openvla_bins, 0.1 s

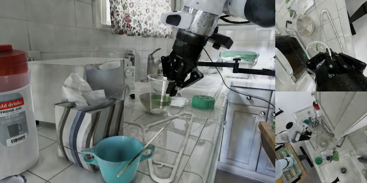R 97 -1 522, -23 85 47, 60 50 -62, 8. Camera 257, 2 -97 -24

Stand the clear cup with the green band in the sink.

131 123 135 127 129 129 26
